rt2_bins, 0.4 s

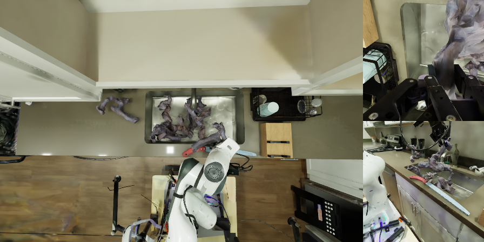R 400 -131 275, 29 -29 -91, -4 95 -32, 29. Camera 420 54 1150, 9 6 -99, 5 -100 -6

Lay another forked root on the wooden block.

0 122 81 135 129 133 154 255
